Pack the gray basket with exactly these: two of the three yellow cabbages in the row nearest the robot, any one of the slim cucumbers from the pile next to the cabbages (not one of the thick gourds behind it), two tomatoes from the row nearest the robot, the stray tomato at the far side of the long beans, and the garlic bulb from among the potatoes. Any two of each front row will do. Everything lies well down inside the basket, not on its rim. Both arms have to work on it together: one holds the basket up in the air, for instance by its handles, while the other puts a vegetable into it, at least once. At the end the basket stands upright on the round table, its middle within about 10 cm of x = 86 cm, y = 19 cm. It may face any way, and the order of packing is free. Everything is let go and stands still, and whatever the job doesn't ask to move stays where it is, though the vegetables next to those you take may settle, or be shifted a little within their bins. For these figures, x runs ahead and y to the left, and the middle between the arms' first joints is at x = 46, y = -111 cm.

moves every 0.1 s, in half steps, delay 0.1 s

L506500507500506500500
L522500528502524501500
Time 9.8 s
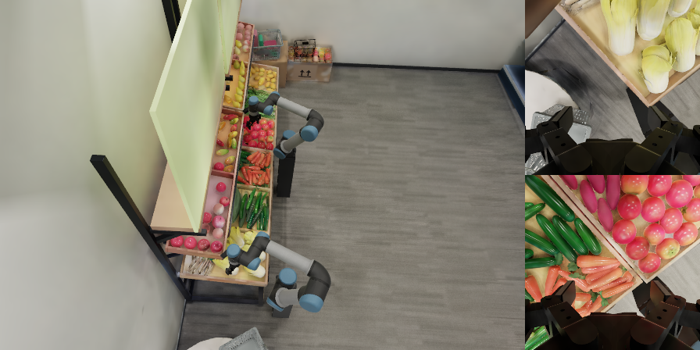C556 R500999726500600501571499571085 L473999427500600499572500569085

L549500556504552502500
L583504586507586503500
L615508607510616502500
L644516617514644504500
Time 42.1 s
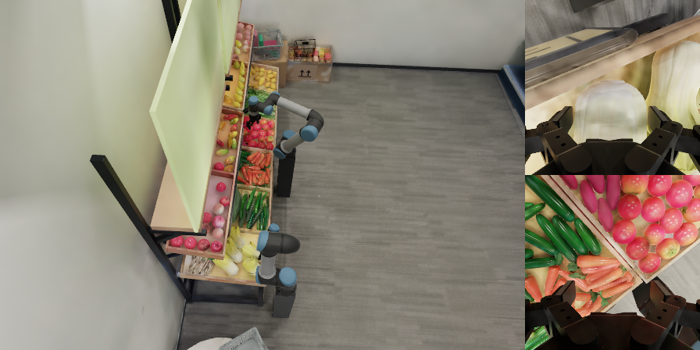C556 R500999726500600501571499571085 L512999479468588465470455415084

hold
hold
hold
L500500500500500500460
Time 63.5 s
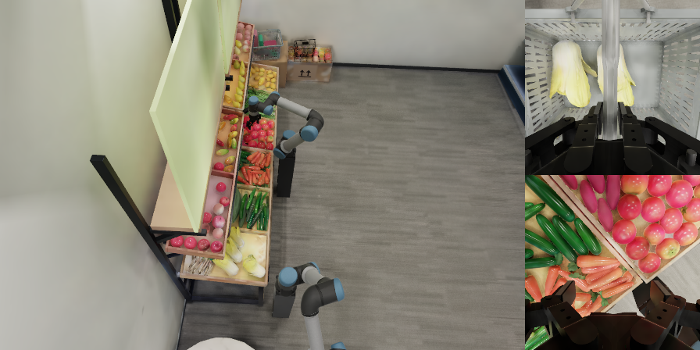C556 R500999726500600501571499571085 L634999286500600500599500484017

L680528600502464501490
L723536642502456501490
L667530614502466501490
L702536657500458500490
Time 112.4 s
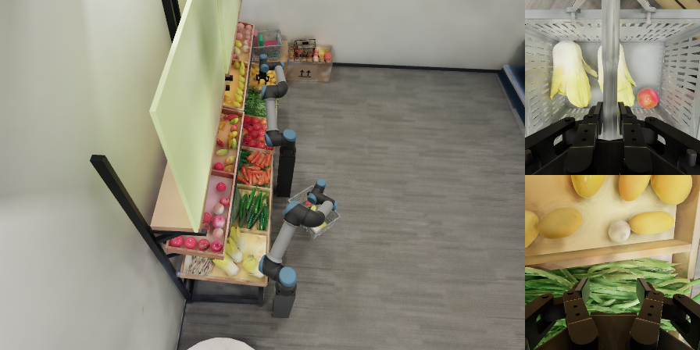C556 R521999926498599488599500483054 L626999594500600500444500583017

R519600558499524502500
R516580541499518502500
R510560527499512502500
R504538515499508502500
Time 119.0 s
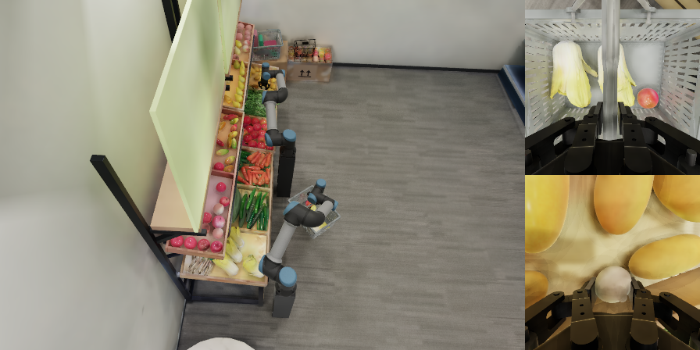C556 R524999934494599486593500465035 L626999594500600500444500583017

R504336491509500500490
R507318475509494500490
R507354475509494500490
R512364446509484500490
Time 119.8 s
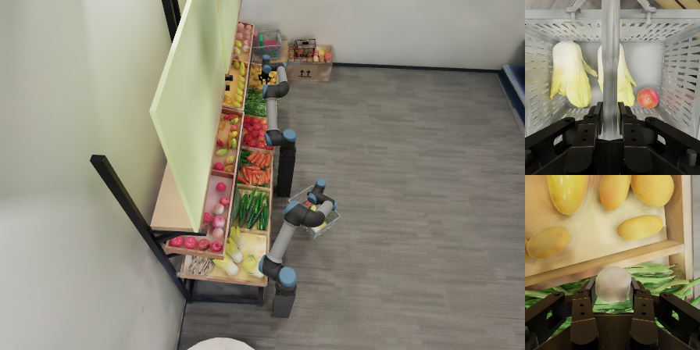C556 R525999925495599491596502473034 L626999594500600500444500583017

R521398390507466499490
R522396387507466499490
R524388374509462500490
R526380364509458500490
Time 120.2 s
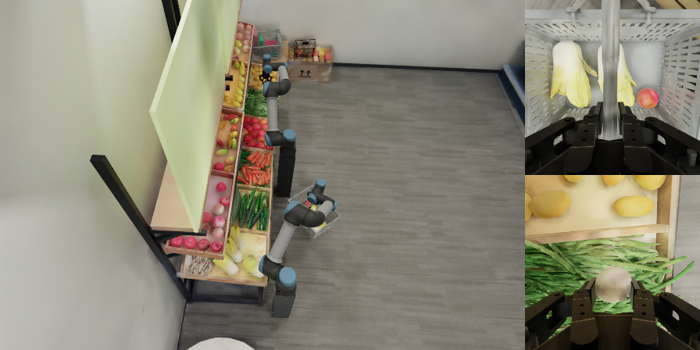C556 R528999912497600492599502488035 L626999594500600500444500583017

R522404393507466499490
R521402390507466499490
R522400387507464499490
R523392376509462500490
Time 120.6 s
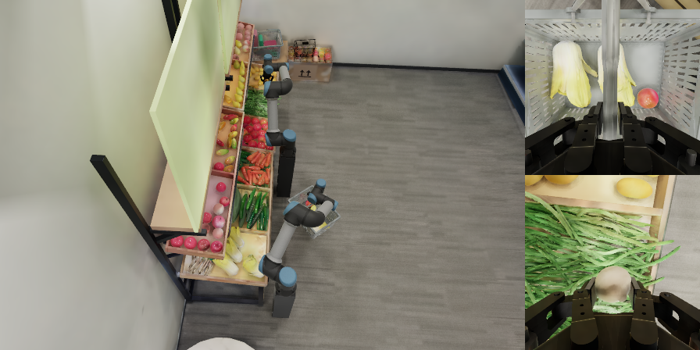C556 R530999897498600495600502503035 L626999594500600500444500583017

R525382363509458500490
R520406392507468499490
R521404390507466499490
R521402386507464499490
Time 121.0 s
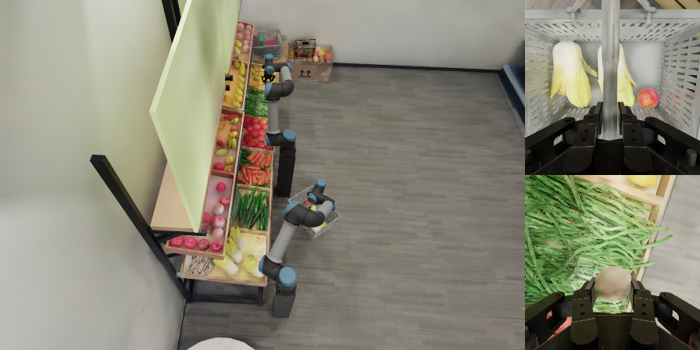C556 R533999883498600497598502519035 L626999594500600500444500583017

R524394374507460499490
R525386362509458500490
R521410390506468501490
R514436423504478500490
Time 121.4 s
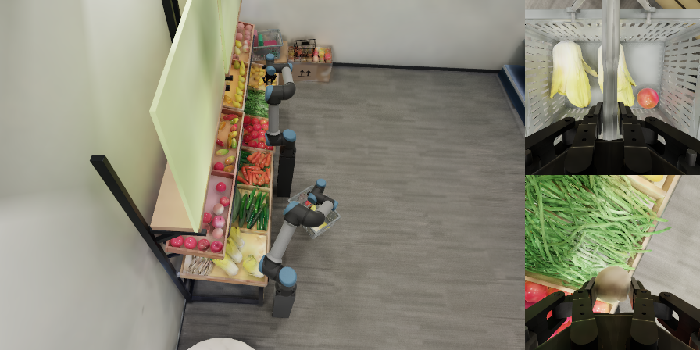C556 R535999869499600500594501535035 L626999594500600500444500583017

R509460453503488499490
R506476474503494499490
R504486486
R502490490
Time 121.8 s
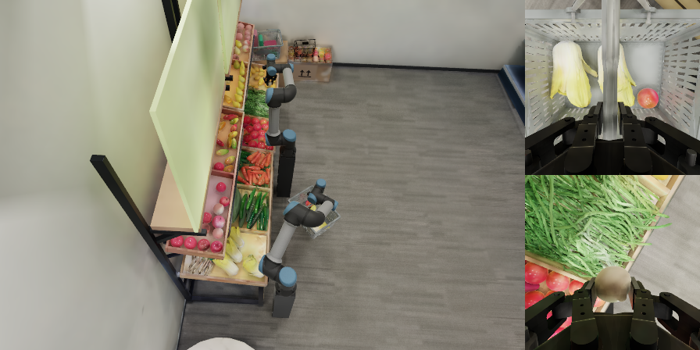C556 R536999862499600501591501541035 L626999594500600500444500583017

R503492495
R501496498
hold
hold
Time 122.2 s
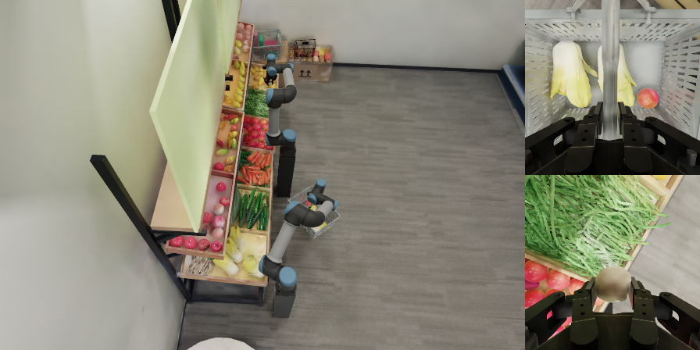C556 R536999861499600502591500542035 L626999594500600500444500583017

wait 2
R492498494499498502490
R472486471501492503490
R441470432503482504490
R405452382506470505490
R373438328510456507490
R353430272514444509490
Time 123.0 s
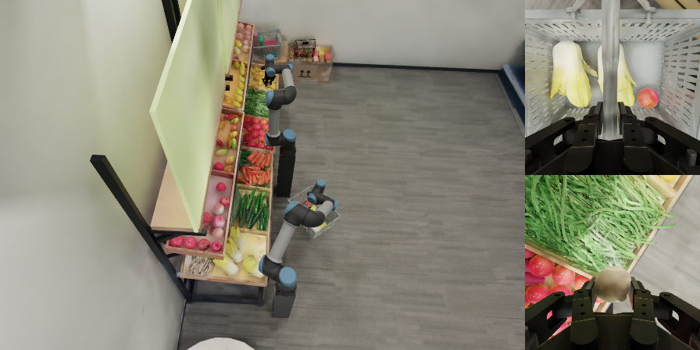C556 R531999855498600503588501547035 L626999594500600500444500583017

R381446307512454508490
R379448268514446509490
R384456231515438511490
R408468278514448509490
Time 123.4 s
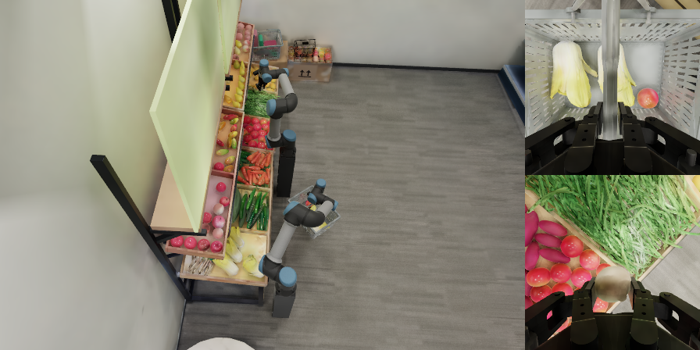C556 R515999830494600508577500564035 L626999594500600500444500583017

R412476235515438511490
R441486302511454510490
R445498255513442510490
R458512215516432514490
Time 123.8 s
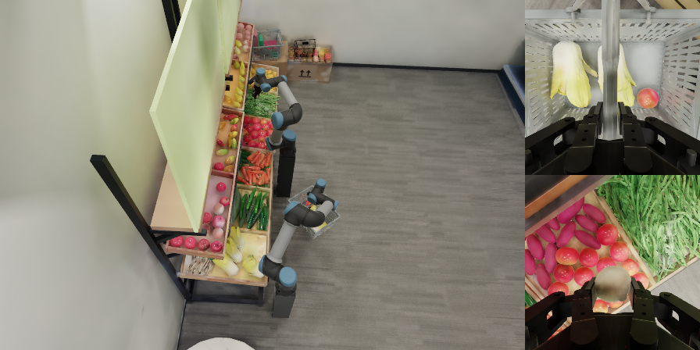C556 R505999801487599511560498580035 L626999594500600500444500583017

R470516263513444510490
R486532230514434513490
R505552217516428514490
R509548274512442512490
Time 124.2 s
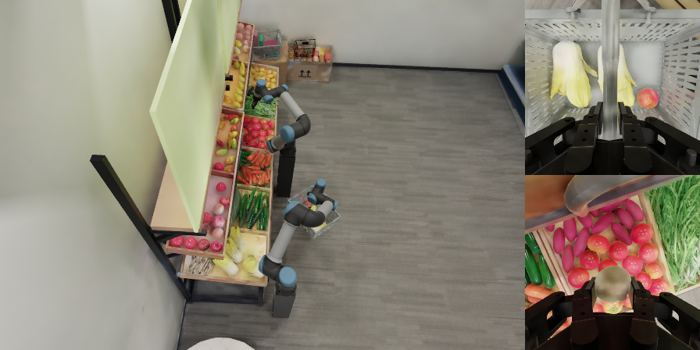C556 R501999770479597513538495592035 L626999594500600500444500583017

R523566263514436513490
R537582266513432515490
R550598263515428516490
R544582317511442514490
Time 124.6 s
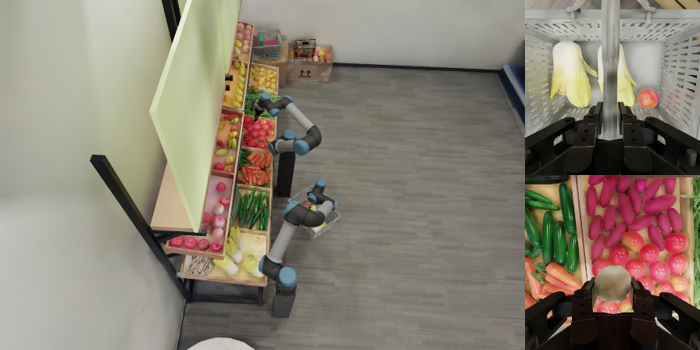C556 R503999741470595512513491599035 L626999594500600500444500583017

R548588332511442514490
R549588353509446513490
R548588366510450511490
R543580385508456511490
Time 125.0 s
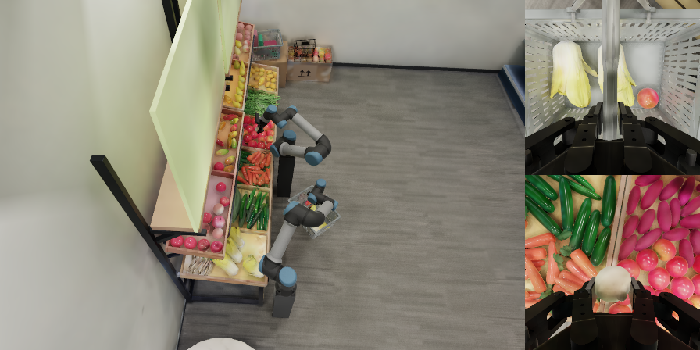C556 R509999720462592509489486598035 L626999594500600500444500583017

R534562414507466508490
R522542444504476506490
R513524468503486504490
R506514483501492503490
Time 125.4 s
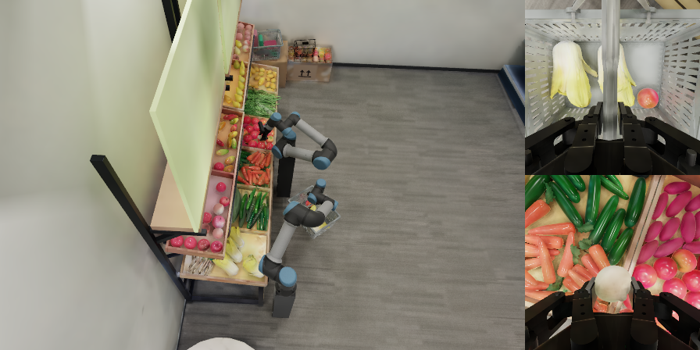C556 R513999709458590506475482595035 L626999594500600500444500583017

R502506490
R501504494
R500502496
hold
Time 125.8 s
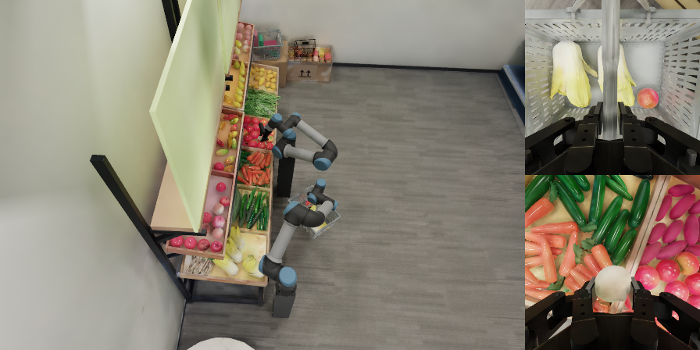C556 R513999707457590505473481595034 L626999594500600500444500583017

R498500495498496499490
R494502490498492499490
R484504482498486499490
R474506470496478498490
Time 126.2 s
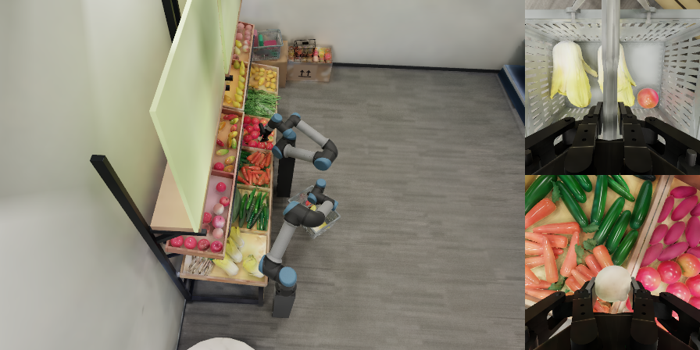C556 R513999706457590504471482594034 L626999594500600500444500583017

R462510453496468498490
R454518434495458497490
R449526412495448497490
R447538387494438495490
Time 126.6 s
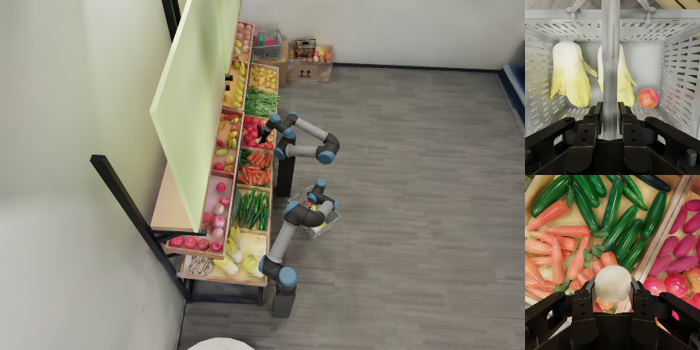C556 R509999701457590498460483590034 L626999594500600500444500583017

R451552360494430495490
R462566332493424492490
R480582303493418492490
R507598280493414492490
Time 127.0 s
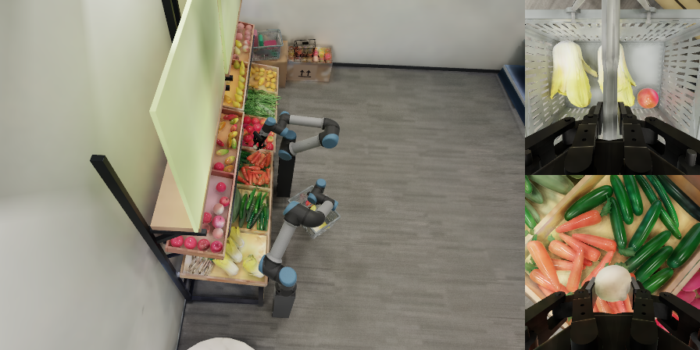C556 R503999686461591483436486576034 L626999594500600500444500583017

R540614260494410490490
R542592312496432494490
R574602305497430492490
R609614302497428492490
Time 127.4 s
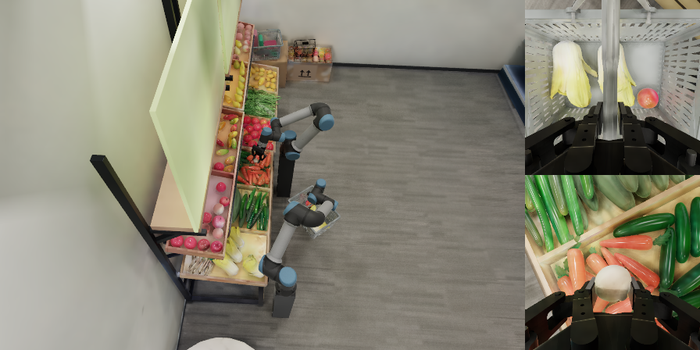C556 R505999660473591469413491549034 L626999594500600500444500583017

R596592344499442493490
R630608336497436492490
R667620338498430490490
R641598374499444493490
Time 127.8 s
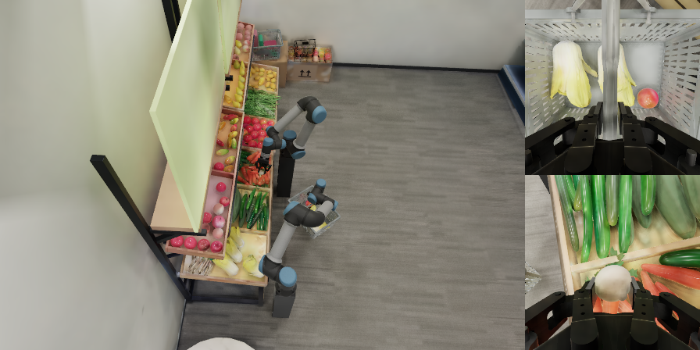C556 R517999638485591462403494524034 L626999594500600500444500583017

R678610376500438491490
R709620389502434492490
R672596415501448494490
R702606427501442494490
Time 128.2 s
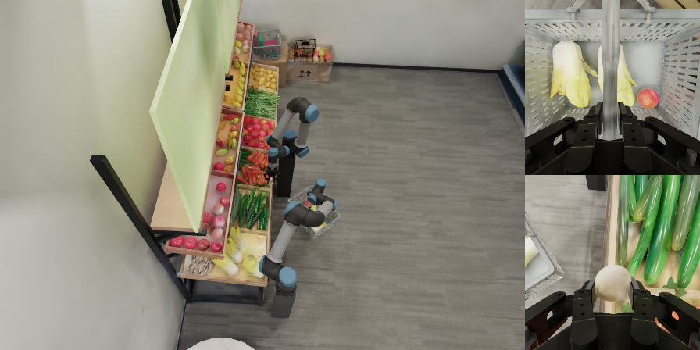C556 R538999622498592460400497497034 L626999594500600500444500583017

R720612447502440492490
R743618464502436492490
R694594478503450495490
R696592497503452495490
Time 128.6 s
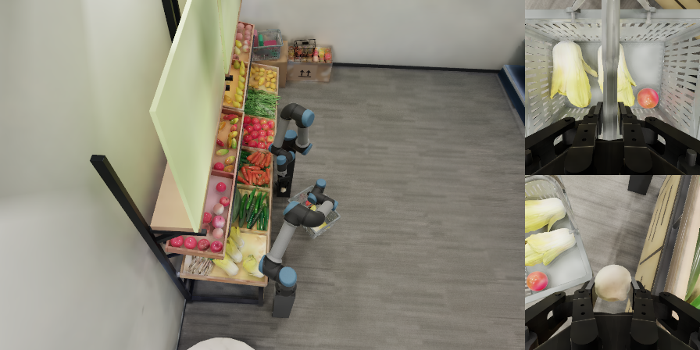C556 R564999615511591461404500473034 L626999594500600500444500583017

R686588513503454495490
R683584524503454495490
R670578534504458495490
R642566536504464497490
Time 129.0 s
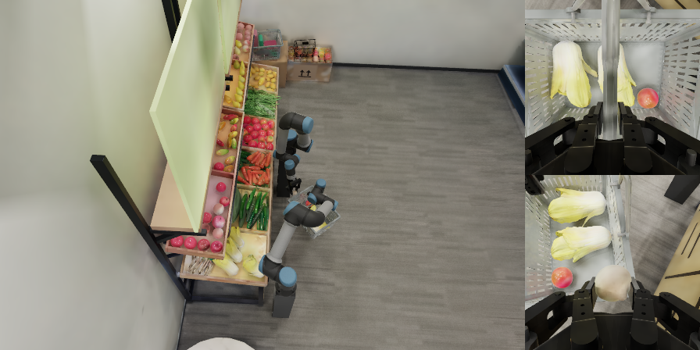C556 R587999615520591465411502454034 L626999594500600500444500583017

R603550531504474497490
R565532522503484499490
R536520513501492498490
R517512506
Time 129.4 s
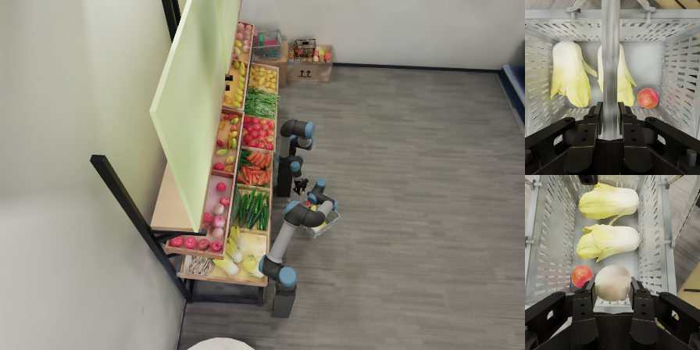C556 R601999619525592469418504443034 L626999594500600500444500583017

R507508503
R502506501
hold
hold
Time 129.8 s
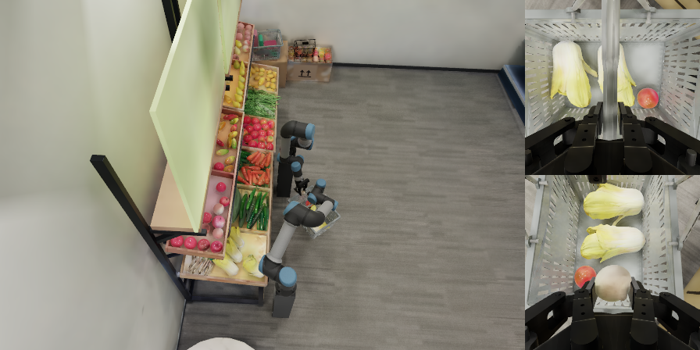C556 R602999619526591469419504442034 L626999594500600500444500583017

hold
hold
hold
hold
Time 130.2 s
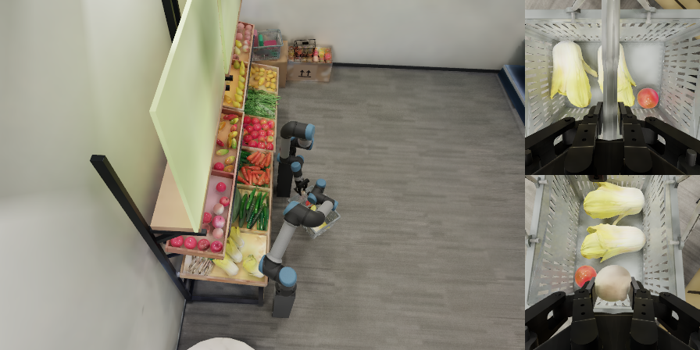C556 R602999619526591469418504442034 L626999594500600500444500583017

hold
R498510495504500502490
R499542488511500505490
R501590478522498510490
R506646474532498517490
R510702474542496524490
R517744482545494530490
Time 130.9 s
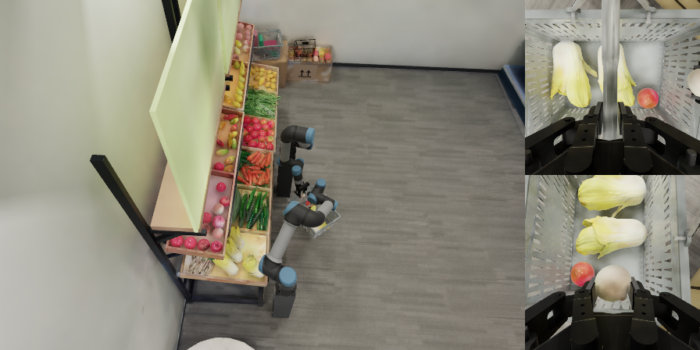C556 R602999617523594476418506443034 L626999594500600500444500583017

R516700490536496526490
R520712505536494528490
R521710517532494531490
R521702525530494530490
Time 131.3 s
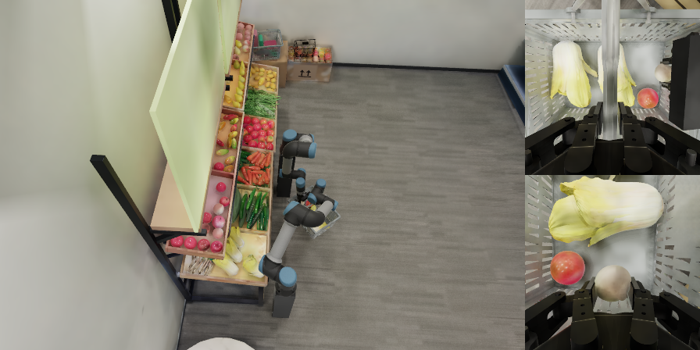C556 R604999615512599493419506442034 L626999594500600500444500583017

R518670528526494525490
R511618523517494519490
R508572517510496511490
R504538511506498507490
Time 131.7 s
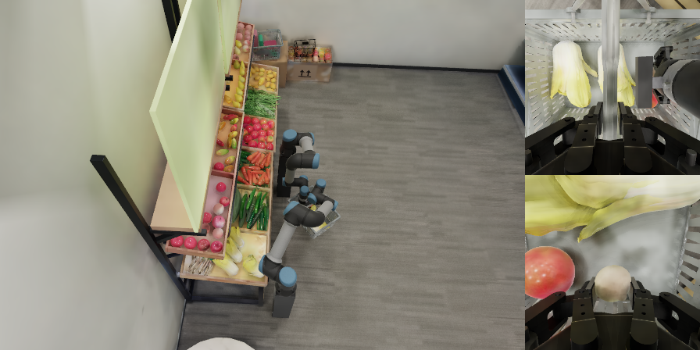C556 R606999617502600504419504441034 L626999594500600500444500583017

R504518506
R502508505
R503504504
hold
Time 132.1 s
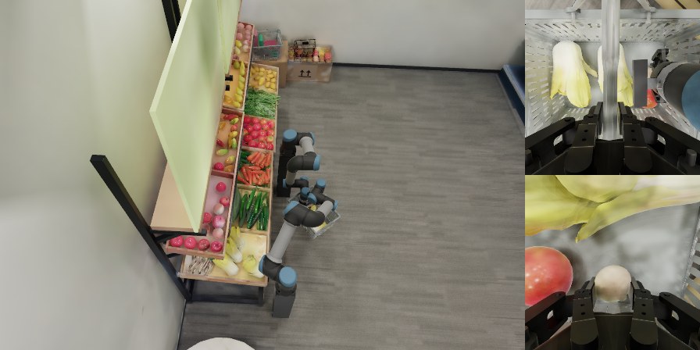C556 R606999618500600505420503441034 L626999594500600500444500583017

hold
hold
R500500500500500500516
R498500499500500500516
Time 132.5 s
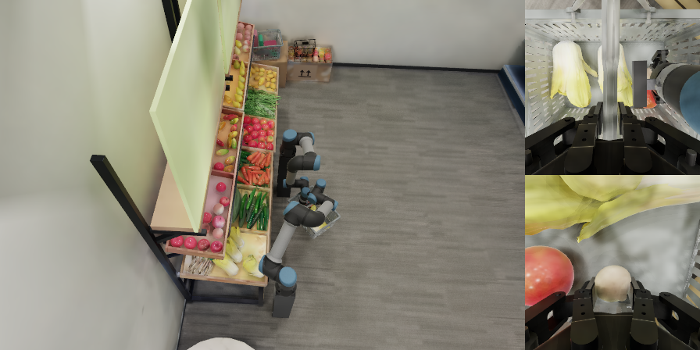C556 R607999619499600505420503440034 L626999594500600500444500583017

R498498499500500500516
R498498499500500500516
R498498499500500500514
hold
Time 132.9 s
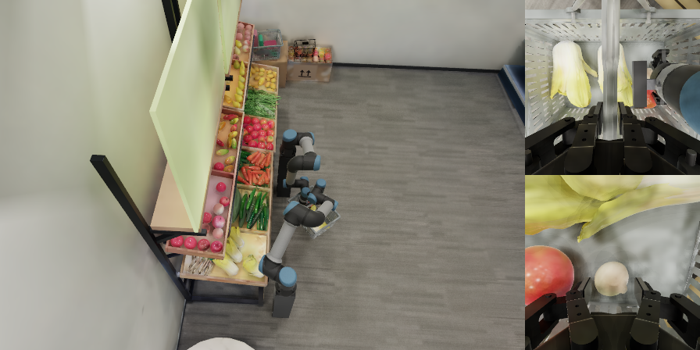C556 R607999619499600506420503440050 L626999594500600500444500583017

hold
hold
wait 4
R498476499499500497500
R499454497498500495500
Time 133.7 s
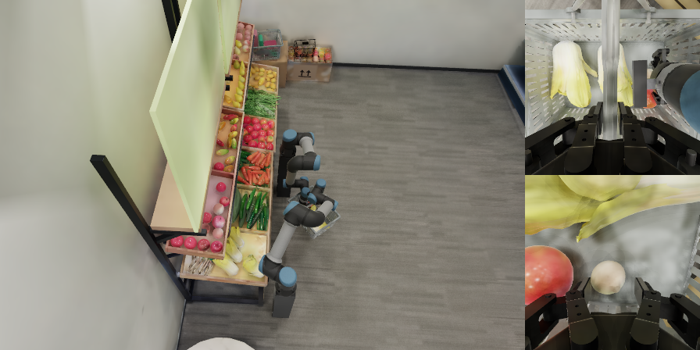C556 R606999618499600505420503440050 L626999594500600500444500583017

R495410497494500490500
R495372497490500484500
R491342500481502480500
R492324503475502477500
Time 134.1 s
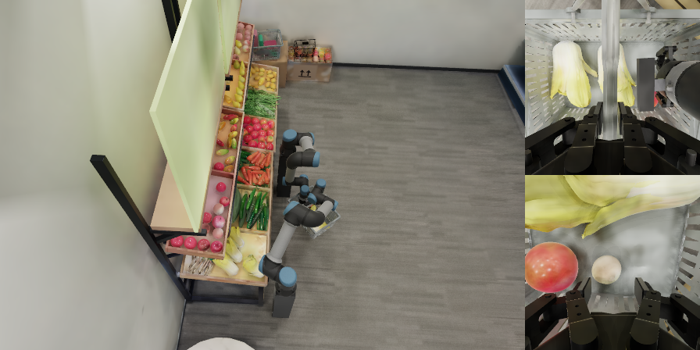C556 R606999618503600503420504440050 L626999594500600500444500583017

R490314506470502475500
R493356506476502480500
R493354506474502479500
R490350506472504480500
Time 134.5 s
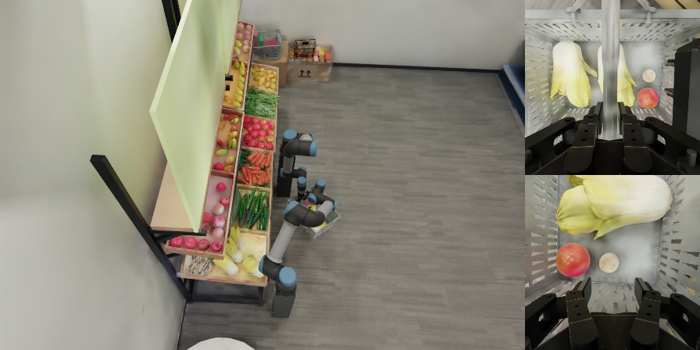C556 R604999618512599493420506441050 L626999594500600500444500583017

R488336507471506477500
R473326516474514481535
R459324525476522484535
R437336539486534491535
